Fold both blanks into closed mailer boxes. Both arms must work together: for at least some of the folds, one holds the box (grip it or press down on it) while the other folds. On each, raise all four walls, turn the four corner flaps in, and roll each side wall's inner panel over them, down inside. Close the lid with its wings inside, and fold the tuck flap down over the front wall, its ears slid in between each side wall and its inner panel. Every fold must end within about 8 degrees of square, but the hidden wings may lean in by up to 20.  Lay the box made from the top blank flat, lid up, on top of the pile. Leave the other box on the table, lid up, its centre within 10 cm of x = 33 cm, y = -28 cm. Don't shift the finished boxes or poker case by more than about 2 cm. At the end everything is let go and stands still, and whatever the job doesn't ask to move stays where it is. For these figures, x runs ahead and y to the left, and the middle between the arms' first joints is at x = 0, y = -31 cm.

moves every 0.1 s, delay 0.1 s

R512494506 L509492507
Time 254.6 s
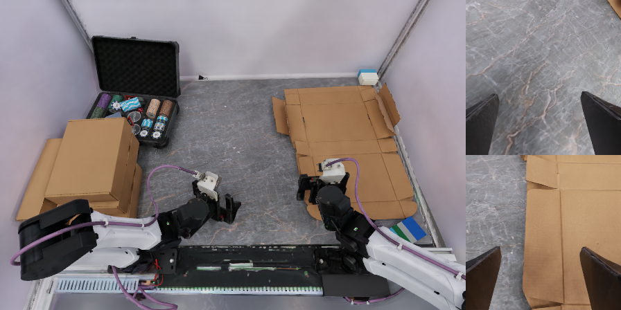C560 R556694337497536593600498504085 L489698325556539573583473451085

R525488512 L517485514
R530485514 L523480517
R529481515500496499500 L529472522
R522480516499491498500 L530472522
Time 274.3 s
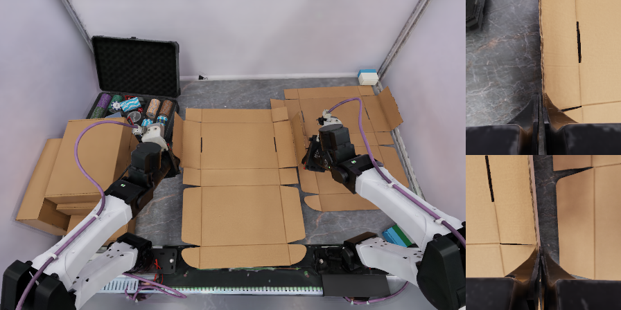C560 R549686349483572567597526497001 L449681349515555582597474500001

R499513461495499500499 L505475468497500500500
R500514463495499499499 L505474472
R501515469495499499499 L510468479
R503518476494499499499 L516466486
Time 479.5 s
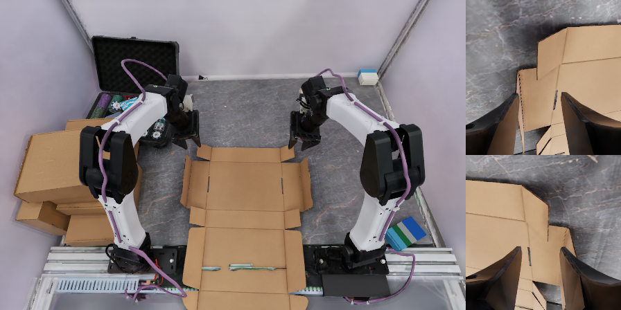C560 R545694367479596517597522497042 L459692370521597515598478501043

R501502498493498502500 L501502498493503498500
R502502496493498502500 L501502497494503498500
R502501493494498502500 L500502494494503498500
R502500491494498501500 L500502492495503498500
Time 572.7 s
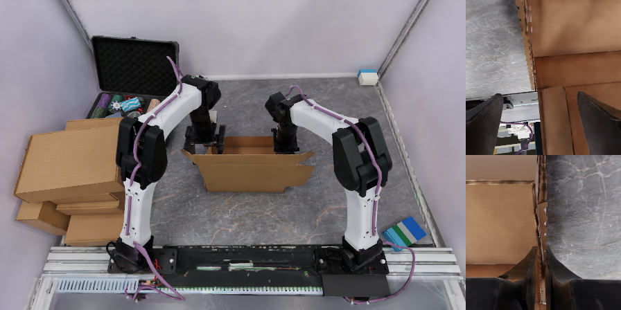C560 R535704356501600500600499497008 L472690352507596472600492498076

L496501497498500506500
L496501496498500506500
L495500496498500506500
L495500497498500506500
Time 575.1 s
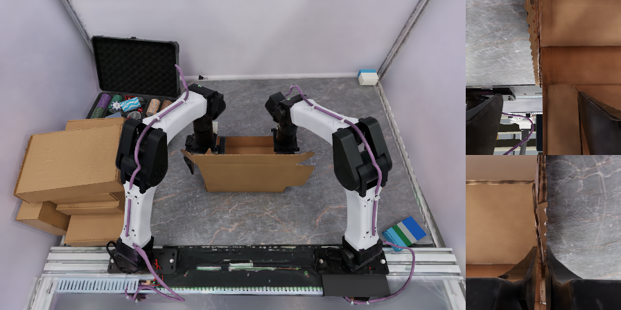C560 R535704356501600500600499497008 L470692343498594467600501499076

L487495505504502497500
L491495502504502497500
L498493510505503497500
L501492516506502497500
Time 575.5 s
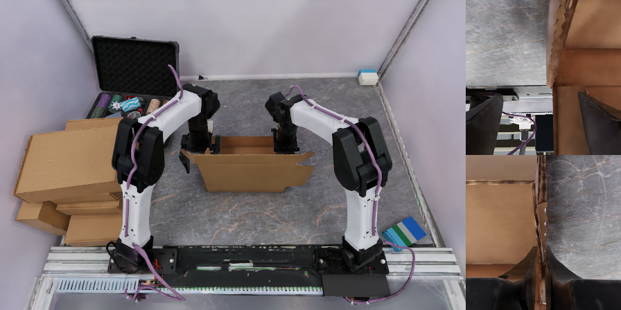C560 R535704356501600500600499497008 L467692344498594467600501499076

L502491518506502497500
L500493519506502497500
L496498515504502498500
L494501513503501498500
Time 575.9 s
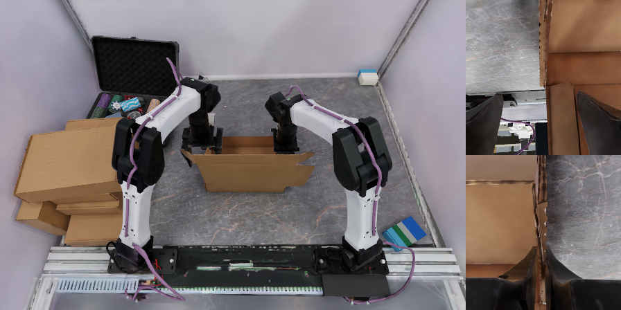C560 R535704356501600500600499497008 L470689349501597474600498499076

L493501514503501497500
L494500514504501497500
L495500516505502496500
L496501516505502496500
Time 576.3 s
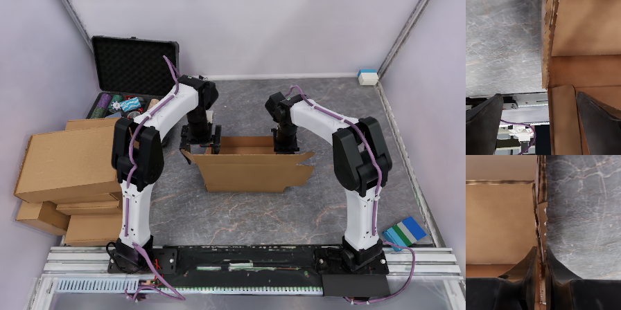C560 R535704356501600500600499497008 L468689352503597476600497499076

L497501516506502496500
L497502515505502497500
L498503512504502498500
L498502511504502498500
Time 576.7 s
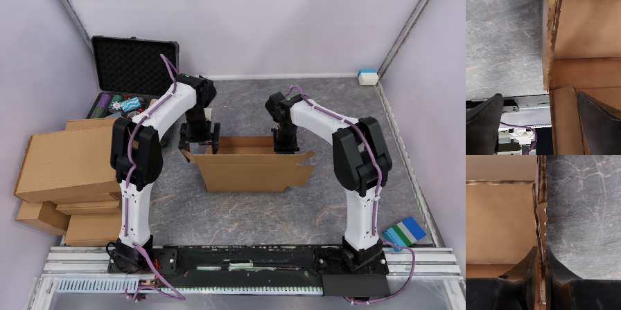C560 R535704356501600500600499497008 L468688353504597478600496499076

L498503509503502498500
L498503509503502498500
L498503509503501498500
L498503508503501498500
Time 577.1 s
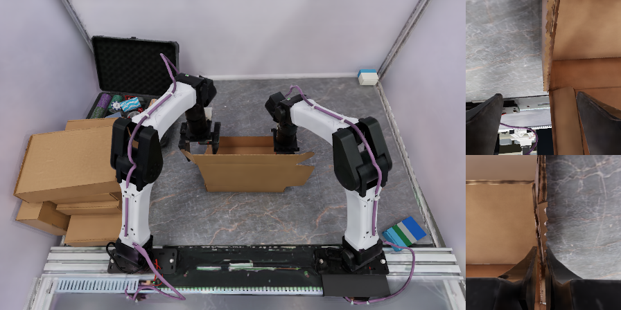C560 R535704356501600500600499497008 L468688354504598479600495498076

L499502506
L500501503
hold
hold
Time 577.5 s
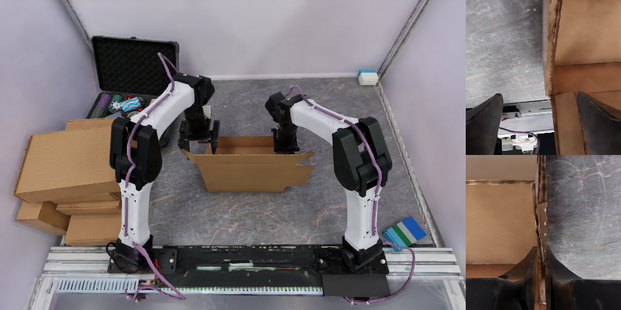C560 R535704356501600500600499497008 L467689356505598481600494497076

hold
L500500498
L500500498
L500500498
L500500498
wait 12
L508501490496500502500
L516502481492500504500
L516503471490500505500
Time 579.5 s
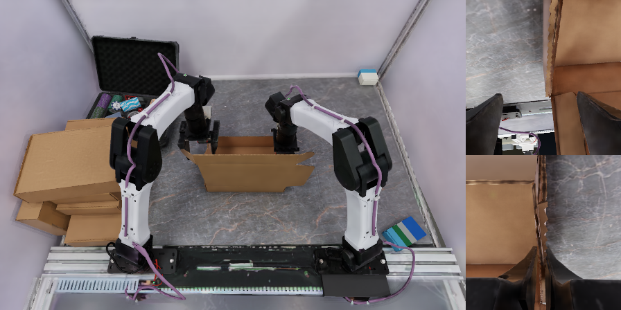C560 R535704356501600500600499497008 L468689356505598480600494498076

L515504465489500506500
L509503472492499504500
L499501478494498503500
L492498485497497501500
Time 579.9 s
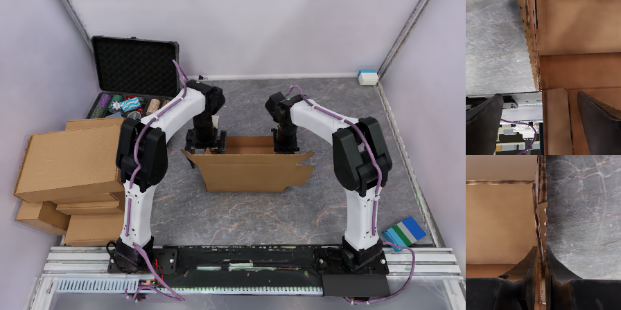C560 R535704356501600500600499497008 L471692348500596472600499496076

L489495490
L489491497502498499500
L491488504505499498500
L491488506505499497500
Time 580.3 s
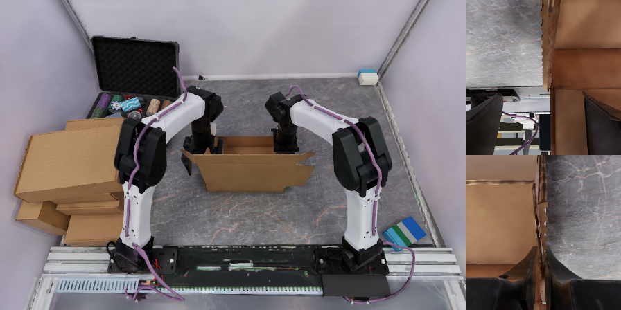C560 R535704356501600500600499497008 L468693343497594467600502497076

L490490505504500498500
L489491504504500498500
L489492505504501498500
L491491504504501498500
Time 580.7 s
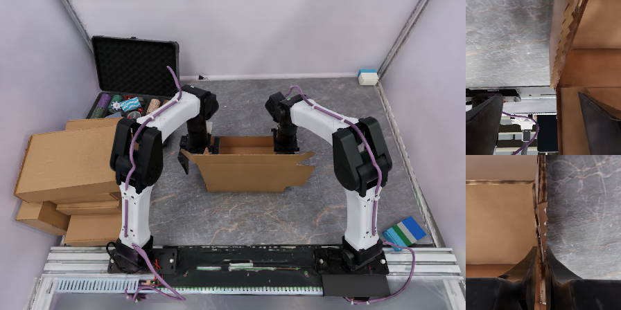C560 R535704356501600500600499497008 L466693344498594467600501499076

L494491505505502498500
L497491504505502499500
L497491503504502499500
L498491503504501499500
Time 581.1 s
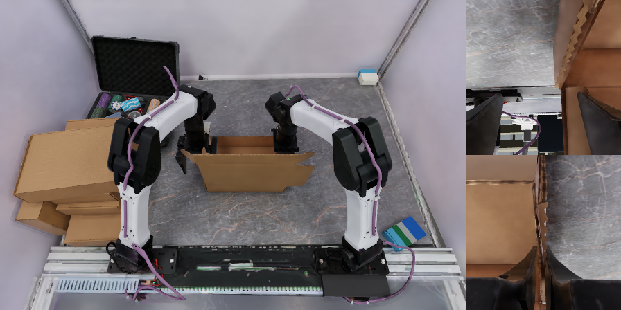C560 R535704356501600500600499497008 L465693344499594467600501499076

L498491503504501499500
L498492503504501499500
L498494503503501499500
L498498502
L499501501
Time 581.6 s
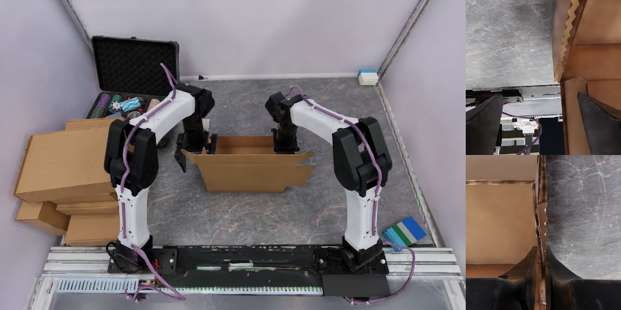C560 R535704356501600500600499497008 L465690344501596470600499498076

L499503501
L500502501
L500502500
L500502500
L500502500
L500502500
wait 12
L498502500
L497503500
L497503500
L498502499
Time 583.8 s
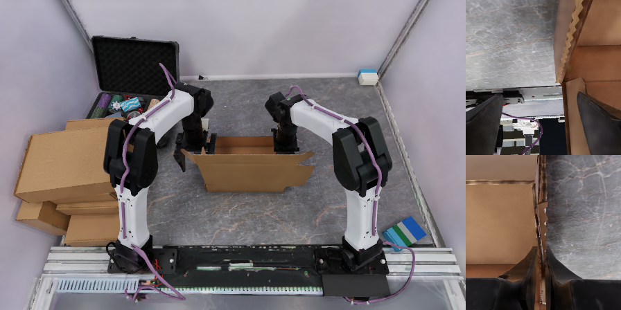C560 R535704356501600500600499497008 L464690345501596471600499498076

L504501505501501499500
L509499511502501498500
L516495524505500494474
L521489537509500489474
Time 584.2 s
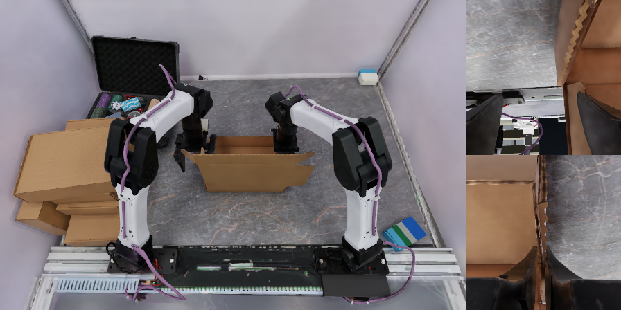C560 R535704356501600500600499497008 L465692347501596471600499498070

L521485536510500487481
R500501500 L516482534510499485460
L513482532510499484460
R500502500 L512482535511499483461
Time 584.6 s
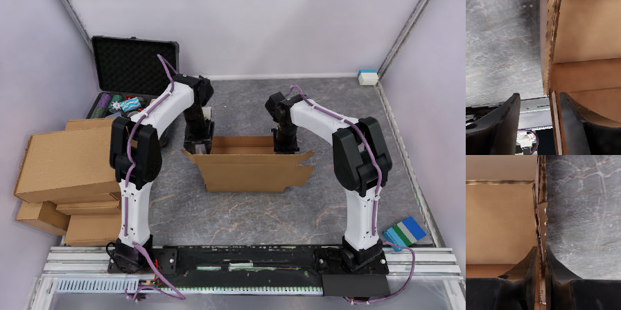C560 R534704356501600500600499497008 L468689356509597479600490499027

R500503500 L513481538512499482488
R500504500 L520485539513499482495
R500504500 L526489539512499482500
R500504500 L532493538512499481500
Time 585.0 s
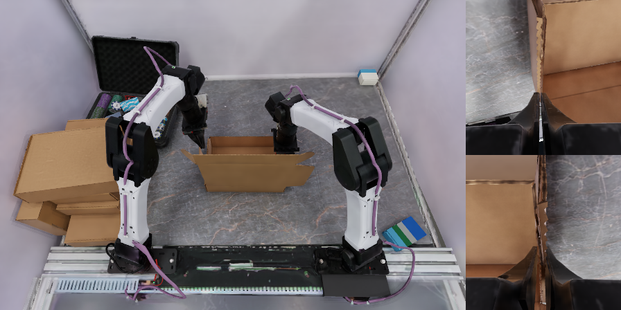C560 R534704356501600500600499497008 L469686366522597489598478500000

R500504500 L535493539512499481500
R500504500 L536494538511498479500
R500504500 L538493538510497478500
R500504500 L539494537508497477500
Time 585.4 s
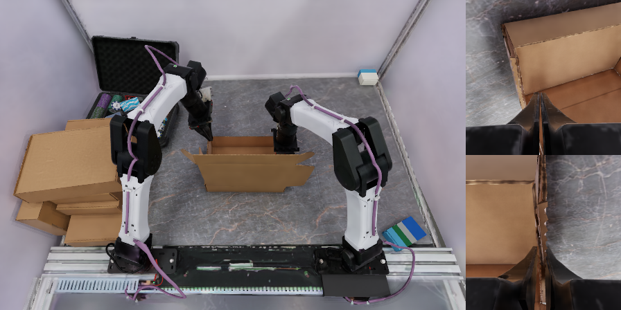C560 R534704356501600500600499497008 L477688375536593496593464499000

R500504500 L541494536507497476500
R500503500 L540497532505498475500
R500502500 L539498526503499473500
R500502500 L538499523502500472500
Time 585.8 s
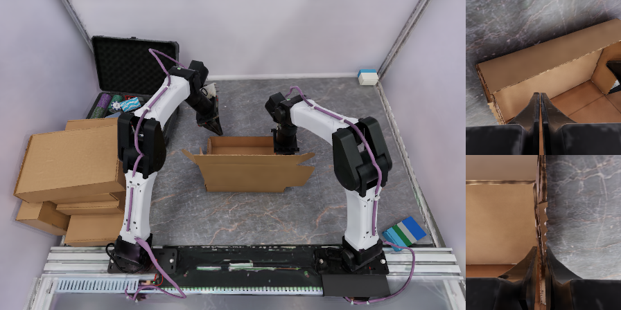C560 R534704356500600500600500497008 L484691381549587498587451500000

R500502500 L538499522502500472500
R500502500 L533501516500502473500
R500502500 L529504510497505474500
L524506505495507476500
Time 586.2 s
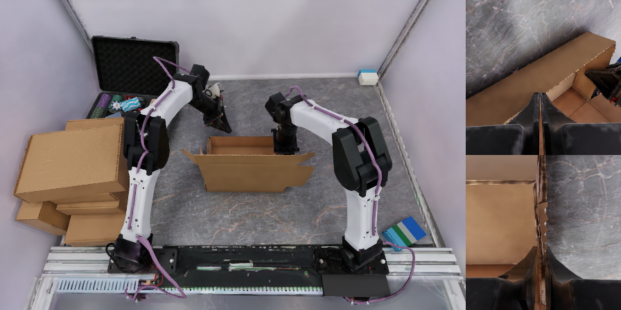C560 R534704356500600500600500497008 L492696386566576498576434501000

L521507504494508476500
R500502499 L518502501497509476500
L515495497499510477500
R501501499 L513490494500510479500
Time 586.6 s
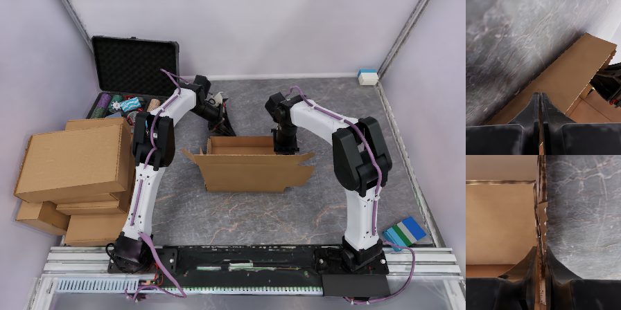C560 R534704356500600500600500497008 L495705386576564487565424506000

R501501499 L510486493501509483500
L508483492501507487500
L506482490500506489500
L505481492501505491500
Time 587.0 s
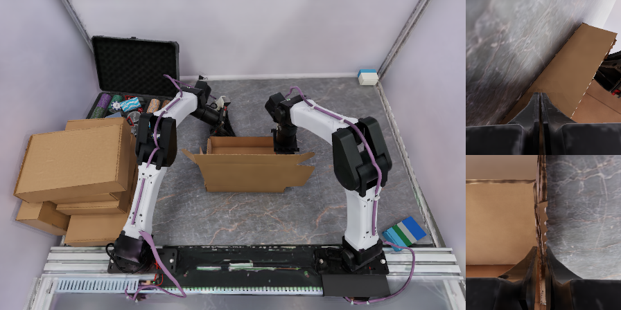C560 R534705356500600500600500497008 L496706384581556482558418503000

L505483491500504492500
L505484490500504493500
L505484488499504493500
L506484488499504493500
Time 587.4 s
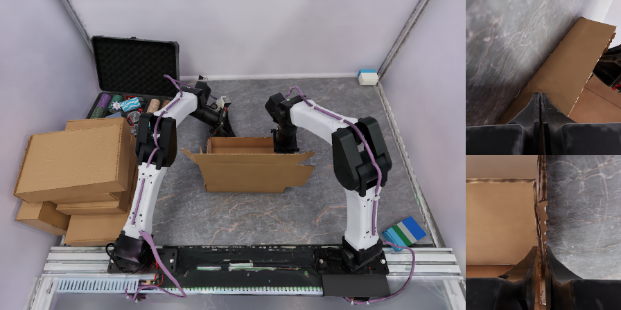C560 R534705356500600500600500498008 L496706383581555480556417501000

L506483489499503493500
L506481491499503493500
L506480492499502494500
L507478493499502494500
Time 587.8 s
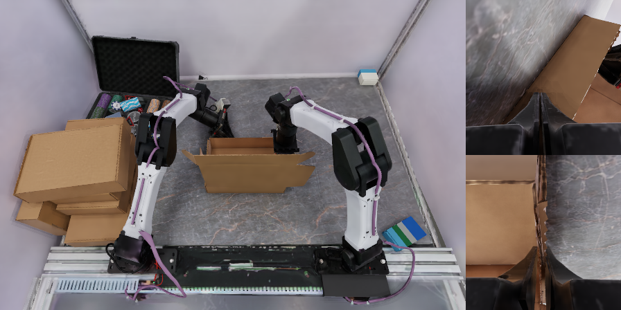C560 R534705356500600500600500498008 L495707382581555479556417501000

L507478493499502494500
L506479493499502494500
L506479494499502494500
L506481494499501495500
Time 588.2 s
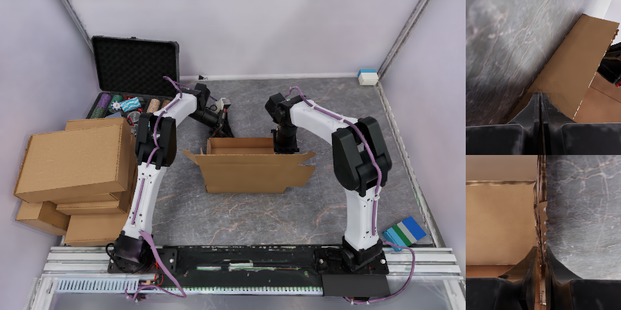C560 R534705356500600499600500499008 L496706381582553479554416500000

L505483495498501496500
L504488496
L504493498
R500500503502502499493 L503497499
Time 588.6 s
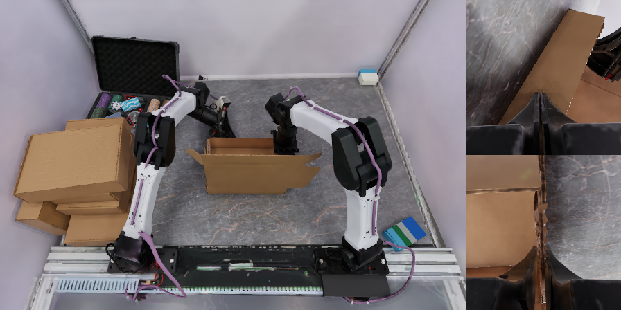C560 R534705355500600498600500500008 L496703380584550478552414501000

R500500503502502499493 L503498500
R500500503502502499493 L503499501
R501500504502503499493 L502499501
R501500504502503499493 L502499501
R501500504502503499493 L502501501
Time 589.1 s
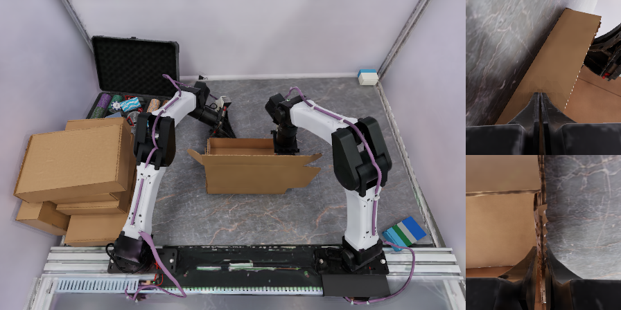C560 R534705355500600498600500500008 L496702380584549477551414502000

R500500503502502499493 L501503501
R500500504502502499493 L500503501
R500500504502502499493 L500503501
R501500504502503499493 L500504501
R500500504502503499493 L500504501
R500500504502503499493 L500504501
R500500504502502499493 L500503501
R500500504502502499493 L500503501
R501500504502503500493 L500503501
R501499504502503500493 L500506500
R501499504502502499493 L500509499
R500499503 L499509499
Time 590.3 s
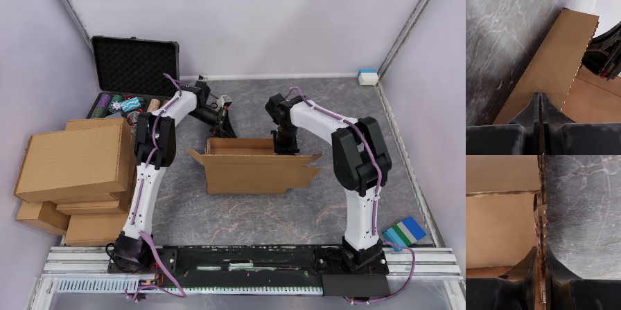C560 R535705355500600498600500499008 L497701380584549477551414501000

R500498503 L499512499
R500498503 L498515498
R500498504 L497515498
R500498504 L497514498
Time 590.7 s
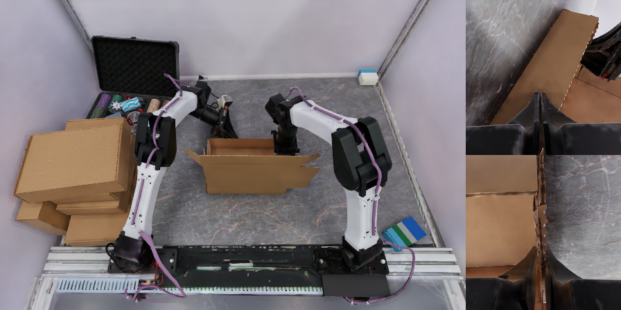C560 R535705355500600498600500499008 L497702380584549478550414500000

R500498504 L497512498
R500498504 L497512498
R500498504 L497512498
R500498504 L497511498
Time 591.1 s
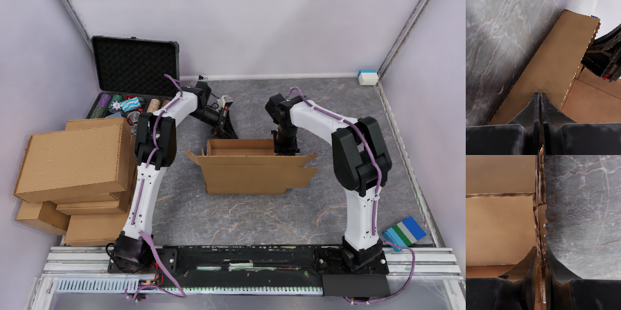C560 R535705355500600498600500498008 L498702380584549478550414499000

R500498504 L497510498
R500498504 L497508498
R500498504 L497507499
R500498504 L497506500
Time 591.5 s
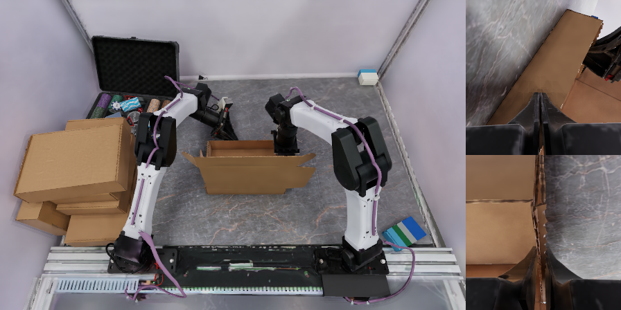C560 R535705355500600498600500498008 L498703380584549477550413500000

R500498504 L497505500
R500498504 L497505500
R500498504 L497505500
R500498504 L497504500
R500498504 L497504500
R500498504 L497504500
R499498503 L497504500
R499498503 L497504500
R499498503 L498504500
R500498503 L498504500
R500498503 L498504500
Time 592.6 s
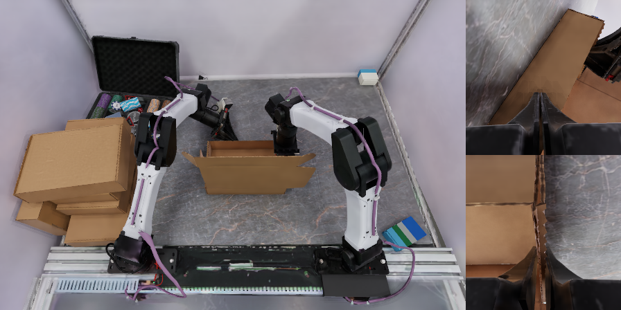C560 R535705355501600498600499498008 L497704380584549477550413501000

R500498503 L498503500
R499498503 L499502500
R499498503
R499498503
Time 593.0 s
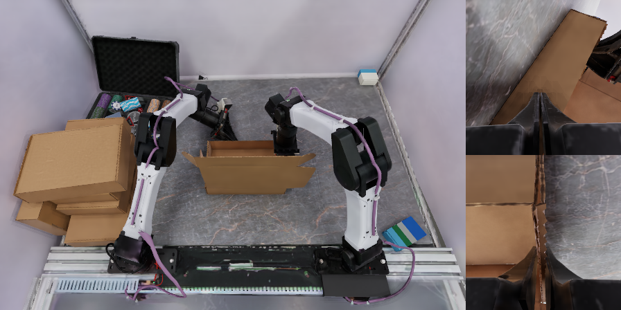C560 R535705355501600498600499498008 L497704380584550477551414501000

R499498503
R499498503
R499498503
R499498503
R500498503
R500498503 L501497508502498500500
R499498503 L502494515503495500500
R499498503 L501481521506491505500
R499498503 L500468526509488509500
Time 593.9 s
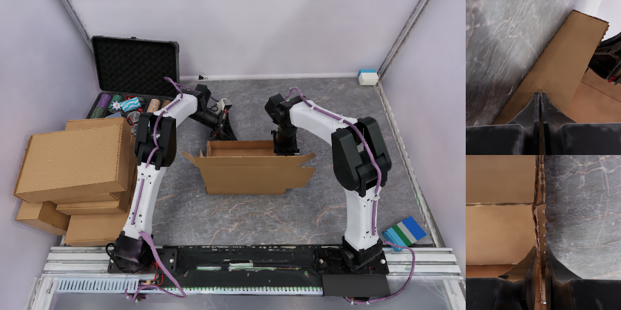C560 R535705355501600498600499497008 L497705380583551478553415504000

R499498503 L497460523512487512500
R499498503 L495448522516488512500
R499498503 L494440520519489511500
R499498503 L494440519519490511500
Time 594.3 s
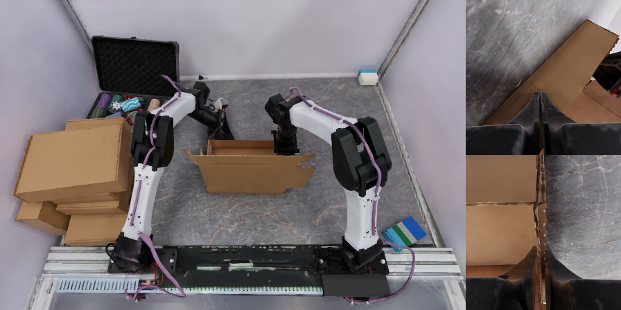C560 R535705355502600498600498496008 L494704381577562484564423508000

R498498502 L487446509519489510500
R498498502 L480452499519489510500
R498498502 L475454491519488510500
R498498503 L476455495522489506500
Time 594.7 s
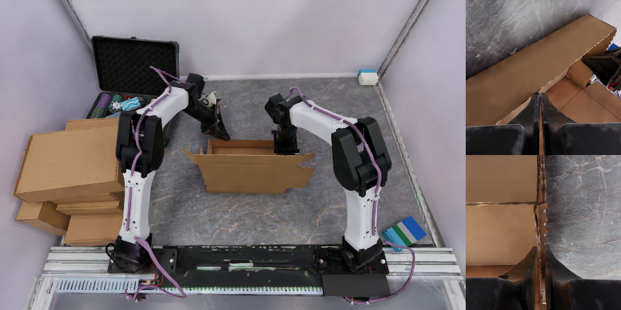C560 R535705355502600499600498496008 L488695377568573493574433508000

R498498502 L477458498524490503500
R498498502501498502493 L477466497523491501500
R498498502501498502493 L475471497522491501500
R498498502501498502493 L476473496521491499500
